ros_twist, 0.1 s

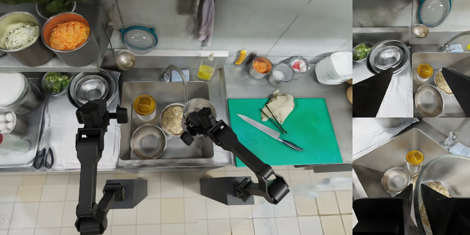R 318 -29 476, 41 53 -74, 78 -63 -2, 10. L 355 317 606, 79 2 -62, 1 -100 -2, 86. Camera 57 77 1403, 30 -6 -95, -2 -100 5

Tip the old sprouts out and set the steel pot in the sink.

right_twist: {linear: {x: 0.000, y: -0.002, z: -0.008}, angular: {x: 0.00, y: 0.00, z: 0.00}}
right_gripper: {position: 0.000}
left_twist: {linear: {x: 0.000, y: 0.000, z: 0.000}, angular: {x: 0.00, y: 0.00, z: 0.00}}
left_gripper: {position: 0.086}
